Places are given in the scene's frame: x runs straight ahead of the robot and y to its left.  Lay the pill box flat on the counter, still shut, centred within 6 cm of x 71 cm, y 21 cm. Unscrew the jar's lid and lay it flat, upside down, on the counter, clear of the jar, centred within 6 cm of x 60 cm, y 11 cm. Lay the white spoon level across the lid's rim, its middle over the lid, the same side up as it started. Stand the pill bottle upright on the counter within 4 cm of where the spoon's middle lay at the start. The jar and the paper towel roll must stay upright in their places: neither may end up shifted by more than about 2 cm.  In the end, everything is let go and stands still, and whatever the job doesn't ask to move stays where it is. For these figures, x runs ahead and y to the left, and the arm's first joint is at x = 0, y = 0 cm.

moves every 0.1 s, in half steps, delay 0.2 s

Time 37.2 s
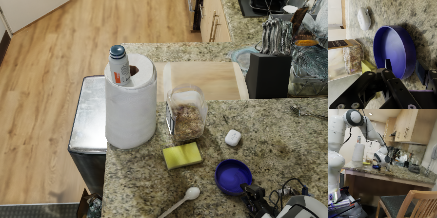C552 R560716342476554580517584448042e498602245

R450430479508420443500
R438446488513402432500
R433468492516390429500
R430484499516384427500
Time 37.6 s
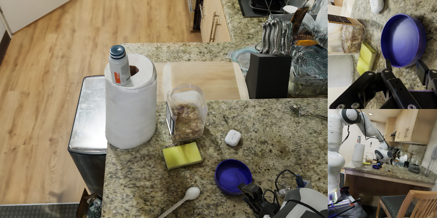C552 R556708338467560573547577458042e495601240

R429490501518380428500
R428492503518378428500
R428488503521376433504
R427486501520374435500
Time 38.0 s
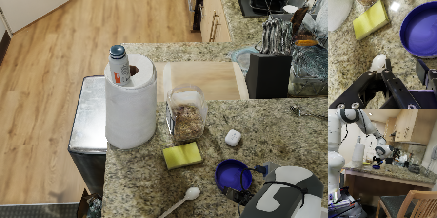C552 R545705337455573551588546512042e491600239

R429484497519374439505
R429486495518374441500
R429486495515372442500
R432486494515370444500
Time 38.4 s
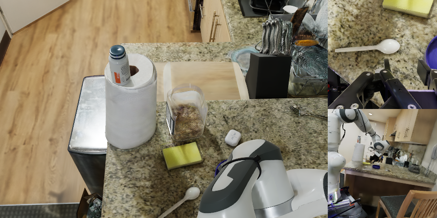C552 R536704337457584532576515563047e488599238

R432488494512370445500
R434490495509370446500
R434494493505372446500
R436494493502374448500
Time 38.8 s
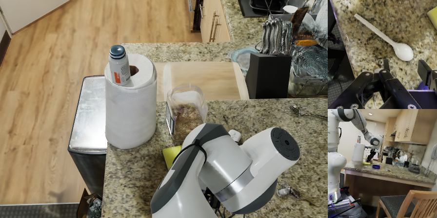C552 R526702336469594512519494598048e483598235

R445496494502392456500
R453498493501408464500
R475500493502442477500
R490502492502468488500
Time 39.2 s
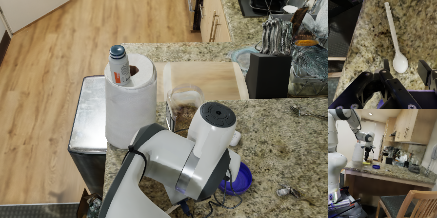C552 R516700337492600500457497590048e477598231

R500504494501486496500
R503504497501494498500
R503504499
R502504501
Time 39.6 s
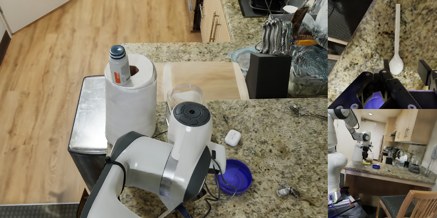C552 R513700336500600500441500581048e475598228

hold
hold
hold
hold
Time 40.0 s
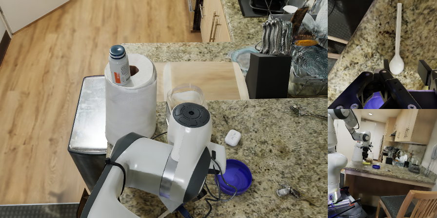C552 R514701335500600500440500580048e475598228

hold
hold
hold
R496524499
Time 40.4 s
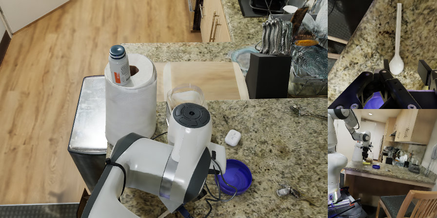C552 R514701336500600500440500580048e475598227

R493546497
R487576495500498500488
R483596494499498502488
R486602497499500502488
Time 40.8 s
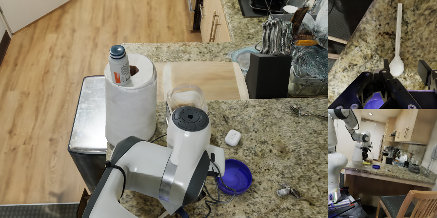C552 R513705335500600501439500580046e476598228

R490598498
R495580502
R496564505
R497546507
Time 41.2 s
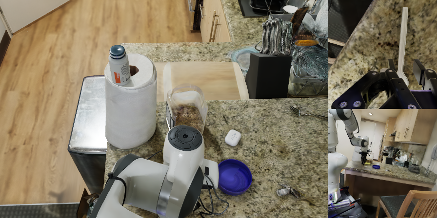C552 R512719333500600501439499579034e477598232

R497536507
R497522507
R497514507
R498508506
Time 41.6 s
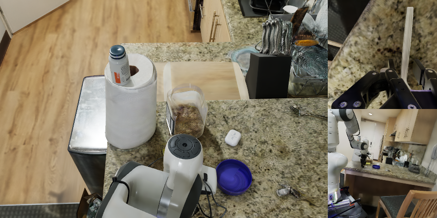C552 R512724334500600501439499579034e479598236

R496508505
R496508505498502499466
R496508505498502499466
R496508505498502499469
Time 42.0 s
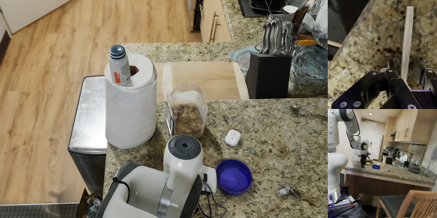C552 R512725334500600501439499579033e479598236

R500510500496502500479
R503510499496502500488
R503510499496502500491
R503510499496502500491
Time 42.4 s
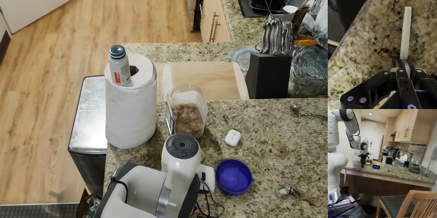C552 R511724335500600502438499579009e479598236

R503510499497502501491
R503510499
R503510499
R503510499
R503510499
R503510499
R503510499
R503510499
R503510499
R503510499
R503510499
R503510499
R503510499
R503510499
R503510499
R503510499
R503510499
R503510499
R503486499
R503462499
R504424500
R504388500
R524372509
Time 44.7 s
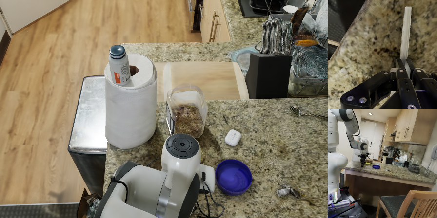C552 R511724335500600501439499579009e479598236

R545372517
R576406531
R602442542
R618472550495496502491
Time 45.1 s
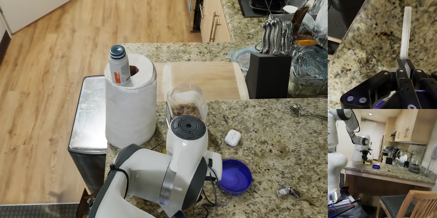C552 R515709338501600502440499580009e478598233

R625490559494496504491
R627496566494496504491
R625496570494496504491
R623494570494494504491
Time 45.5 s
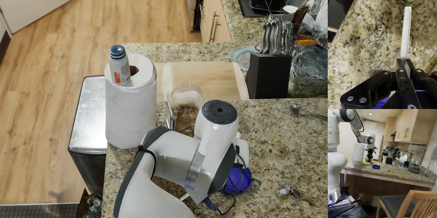C552 R531705344502600503441499581009e483599239

R620494568494494504491
R591510553494494504491
R562526540497496503491
R530538524497496503491
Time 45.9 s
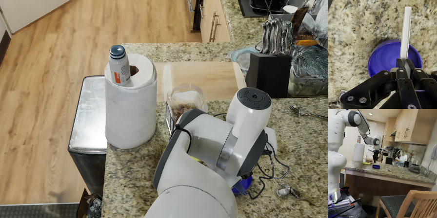C552 R549706353501600502441499581009e491603252

R512540513497494503491
R507530511
R507520509
R505510508
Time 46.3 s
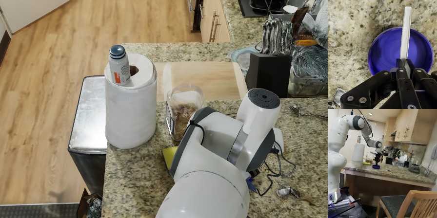C552 R554714356499600499441501581009e496607259

R505506508504496500491
R504504506504496500491
R502506505
hold
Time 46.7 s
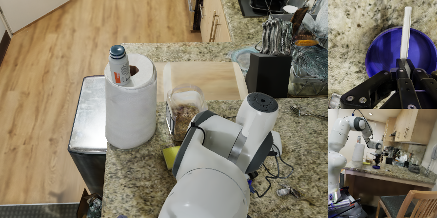C552 R555718356499600499441501581009e498608261

hold
hold
hold
hold
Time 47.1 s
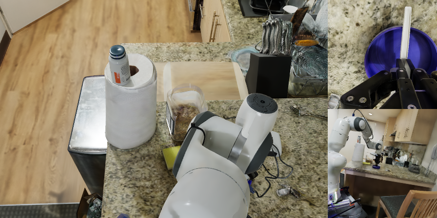C552 R555719357500600499441501580009e498608262

hold
hold
hold
R499498497500500500521
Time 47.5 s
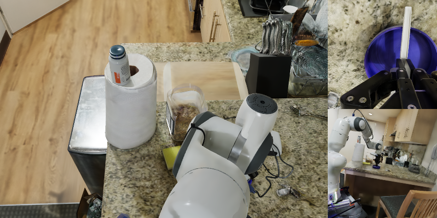C552 R555719357500600500439500579009e498608262

R499498497500500500521
R499498497500500500521
R498496499500500500512
R497492501
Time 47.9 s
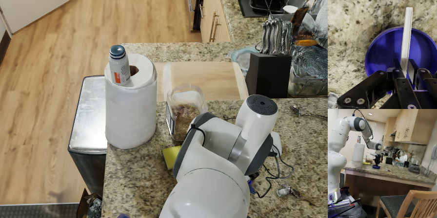C552 R555720357500600500439500579022e498608262

R497490503
R497490503
R497492503
R497494501
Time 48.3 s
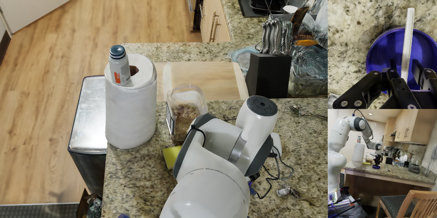C552 R555720357500600500439500579030e498608262

hold
hold
hold
hold
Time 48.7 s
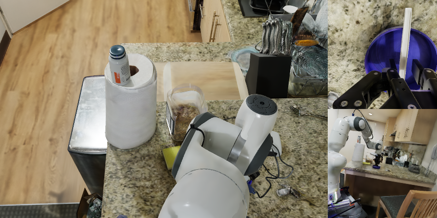C552 R555719357500600500439500579030e497608261

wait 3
R498474499
R498450499
R493404502500498500500
R488370504502496501500
R466348511505484498510
R446340518508476496510
